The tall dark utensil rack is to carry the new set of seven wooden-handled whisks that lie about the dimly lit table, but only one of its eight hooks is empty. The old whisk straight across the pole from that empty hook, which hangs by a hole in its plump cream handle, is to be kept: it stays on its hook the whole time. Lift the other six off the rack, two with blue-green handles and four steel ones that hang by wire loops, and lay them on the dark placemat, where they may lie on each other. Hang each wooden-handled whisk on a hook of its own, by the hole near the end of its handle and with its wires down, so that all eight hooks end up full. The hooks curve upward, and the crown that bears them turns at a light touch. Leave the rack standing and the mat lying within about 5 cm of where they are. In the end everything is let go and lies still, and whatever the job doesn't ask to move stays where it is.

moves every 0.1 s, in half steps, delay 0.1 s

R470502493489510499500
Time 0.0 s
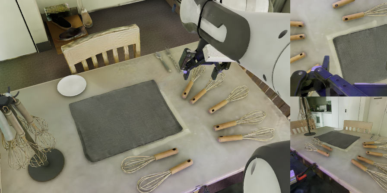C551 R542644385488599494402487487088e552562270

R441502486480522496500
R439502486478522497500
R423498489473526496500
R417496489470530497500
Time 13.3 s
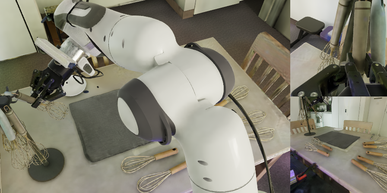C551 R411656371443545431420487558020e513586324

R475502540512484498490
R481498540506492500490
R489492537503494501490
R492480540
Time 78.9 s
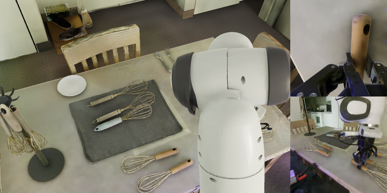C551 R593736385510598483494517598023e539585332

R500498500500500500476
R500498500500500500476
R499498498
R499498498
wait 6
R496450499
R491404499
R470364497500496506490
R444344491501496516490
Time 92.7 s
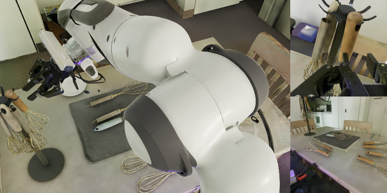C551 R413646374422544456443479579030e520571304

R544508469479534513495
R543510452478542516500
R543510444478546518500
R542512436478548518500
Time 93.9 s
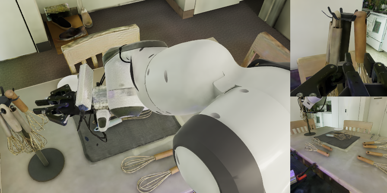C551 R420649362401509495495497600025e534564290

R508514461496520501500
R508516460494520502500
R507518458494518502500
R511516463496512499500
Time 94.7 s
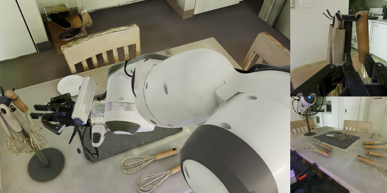C551 R418650359400502507507500600025e535563288

R513512475499502492500
R512510477500502494500
R510504484
R506500492
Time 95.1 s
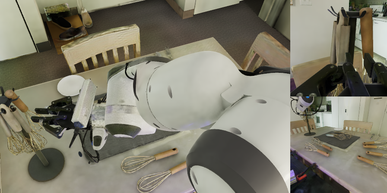C551 R420651356400505508508500600025e537563287

hold
hold
R497502505
R497502505
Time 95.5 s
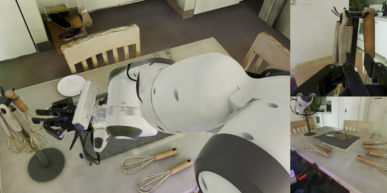C551 R420651356400505508508500600025e538562286

R497502505
R497502505
R497502505
R497502505
R497502505
R497502503
R497502503
R497502503
R497502503
R496502501
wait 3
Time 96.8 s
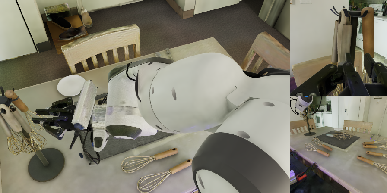C551 R420651356400506508508500600025e537562286

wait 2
R501522489
R499544479
R486558475500502500500
R476560472
R476544478
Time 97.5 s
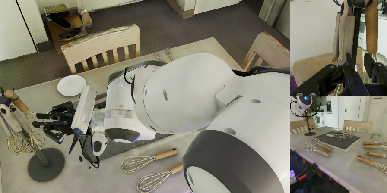C551 R418657354401507510510500600025e534563288

R474526483
R470508493
R466498499
R466496499
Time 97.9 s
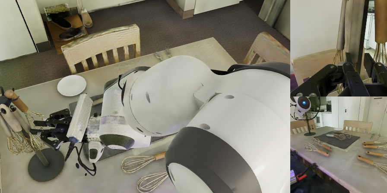C551 R415661353401506510510500600025e530564290

R470500497
R479502499
R480502498
R480502498
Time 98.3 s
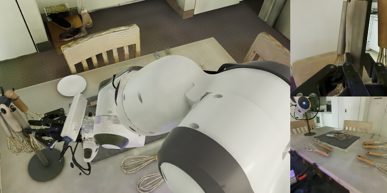C551 R412661353401506509509500600025e528565291

R479502499
R478502497
R482502497
R489502497
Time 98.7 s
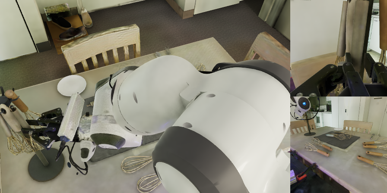C551 R409661353401505509509500600025e526565292

R493502498
R495502497
R497502497
R497502497
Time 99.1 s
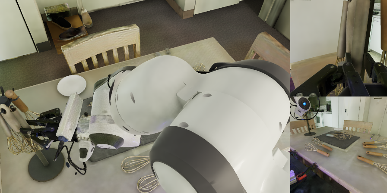C551 R408661353401505509509500600025e526566292

hold
hold
hold
R503500503
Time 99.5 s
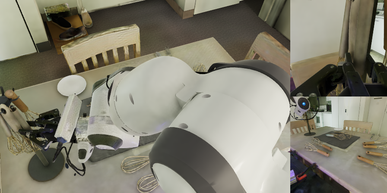C551 R408661353401506509509500600025e525566292

hold
hold
hold
hold
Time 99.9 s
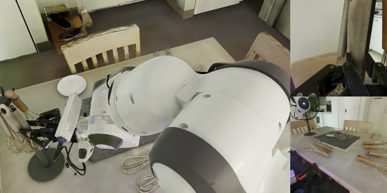C551 R408661353401506509509500600025e525566292

R500498500500500500474
R500498500500500500474
R500498500500500500477
R500498500500500500481
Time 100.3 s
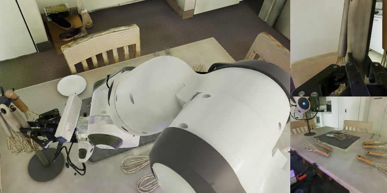C551 R408661353401506509509500600018e526565292

R500498500500500500481
R500498500500500500481
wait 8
R510496497496494493490
R518494496491486484490
R525492494486480477490
R532488496483478474490
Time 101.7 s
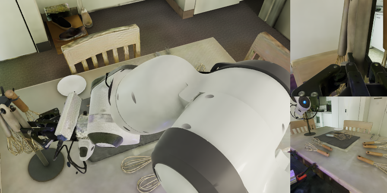C551 R409661353401512505505501600018e527565291

R535486499482478472490
R538484500484478471490
R538488500484478470490
R536490501484478470490
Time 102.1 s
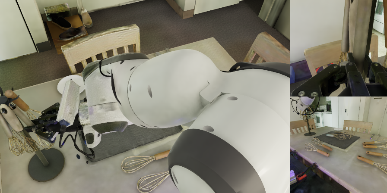C551 R414659353404526492494507600018e532564289

R535492503486478469490
R535494503486478469490
R533496506487478466490
R533496504487478466490
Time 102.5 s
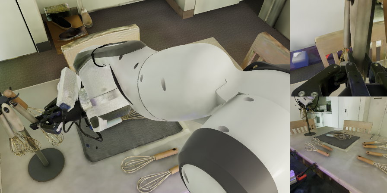C551 R418657354410539481485513598018e534563288

R530496501488484477490
R528494495489490487490
R530492488489492493490
R534488482491494497490
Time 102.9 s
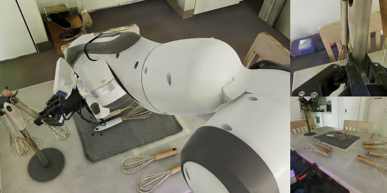C551 R420656356415547477482516597018e535563288

R543476477491494497490
R553466474491494499490
R557464475489494499490
R556466478489494499490
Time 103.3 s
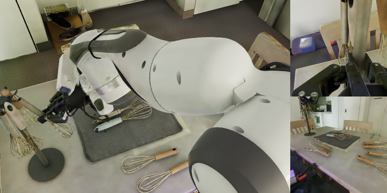C551 R424653356416548476482516597018e538562286

R549474478489494499490
R543484477491494499490
R539494477491494499490
R537500477491494497490
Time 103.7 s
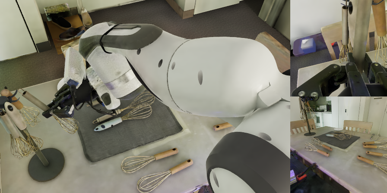C551 R429648357415547477482516597018e542562284

R537500477491494497490
R537500479491494497490
R532500477491494497490
R528502476491494497490
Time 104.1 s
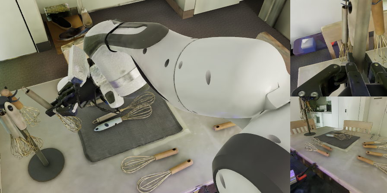C551 R431647358415547477482516597018e544562283

R523506474491494497490
R519508475491494497490
R519508475491494497490
R517506480491494499490
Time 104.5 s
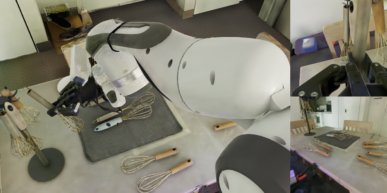C551 R432647356416547475481518597018e544562282

R510504486494496500490
R506500492
R501500497
hold
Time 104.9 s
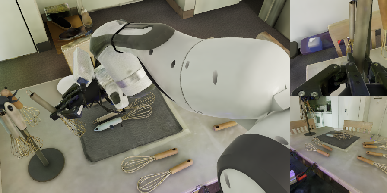C551 R434648355416547472479521596018e545562282

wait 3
R527510510504498492490
R554518518506498487490
R578524525507496483490
R563514519504498488490
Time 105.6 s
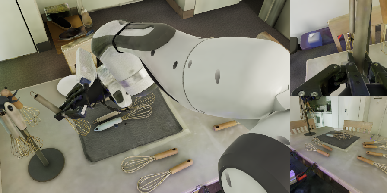C551 R440650357419552472479519596018e546562282

R548526531506496485490
R533540544508496480490
R529556558510494473490
R517550558508494479490
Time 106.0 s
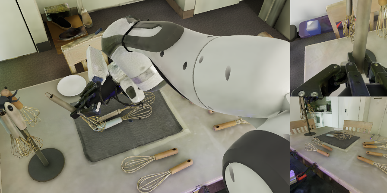C551 R448654360425560472478518596018e546562282

R507558573509494476490
R501566582511494475490
R501574592512494473490
R496564583512496477490
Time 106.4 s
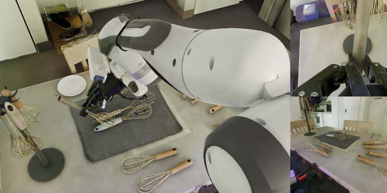C551 R452661367433569472477516596018e541562288

R495566588513496475490
R496568592515496474490
R496574598516494472490
R494562584513496477490
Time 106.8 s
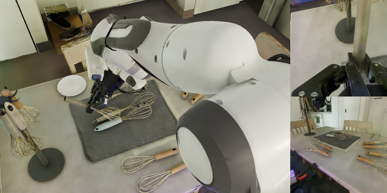C551 R454669377443578474476514596018e534565295

R493566587513494477490
R496570590513494477490
R496574598517494474490
R494564586514496479490
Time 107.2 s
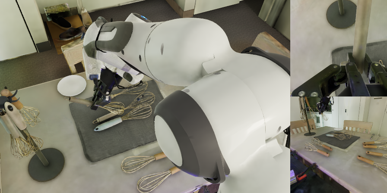C551 R455678386453585476474513596018e528568301

R493568589513494477490
R494570590515494476490
R496574598517492474490
R491564583516494478490
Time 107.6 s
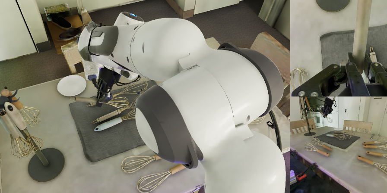C551 R458686395465591480473511596018e522572308

R490568585516494478490
R491570587517494475490
R493576593518492473490
R489566582516492478490
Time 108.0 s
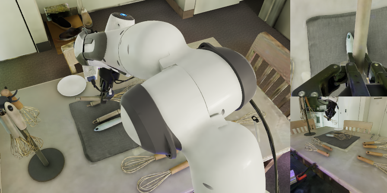C551 R460694405476596484471509595018e516578314

R486572580516492478490
R487576582518492477490
R491582587519490475490
R487572576517492480490
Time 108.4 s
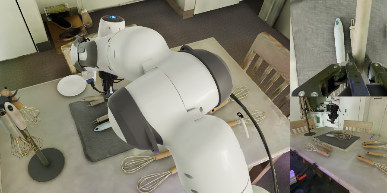C551 R462702414487599489469507595018e509585319

R485580570518492477490
R486588568520490477490
R488598567521490474490
R485586556517490480490
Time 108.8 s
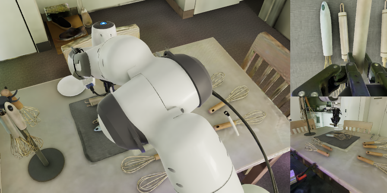C551 R463712421499600495467504594018e503593324

R483586545514492485490
R480580536511494490490
R483574531510494492490
R483568526508494493490
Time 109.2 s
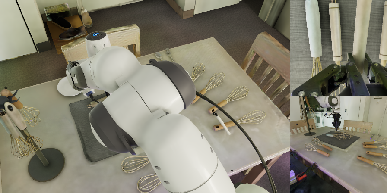C551 R463722424506600499466503594018e499600326

R483560525509494495490
R482552523509496495490
R481546519508496498490
R482536516508496498490
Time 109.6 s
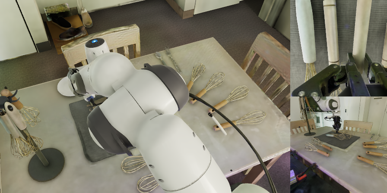C551 R463728425508600500465503594018e497604328

R482534516506496498490
R482532514506496500490
R482534514506496500490
R483538512506496500490
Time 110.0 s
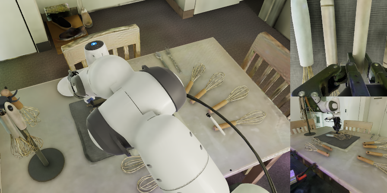C551 R463731426509600500465503594018e496606329

R483534512504496501490
R482530510504496501490
R480524511504496501490
R480522511505496503490
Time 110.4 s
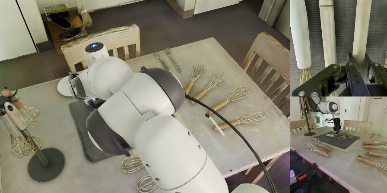C551 R463732426509600500465503594018e496607329

R480520511504496501490
R482520510504496501490
R484520507
R487516504
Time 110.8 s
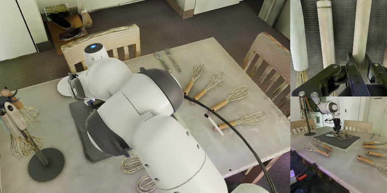C551 R462734427509600502464501593018e495609329

R490508503
R496500501
R498498501
hold
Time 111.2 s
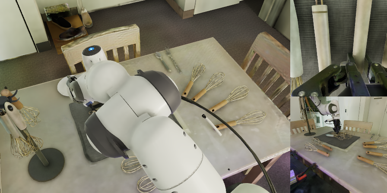C551 R461735428509600503463501593018e494610329

hold
R501498497499500503514
R502498499501500502510
R502498499501500502510
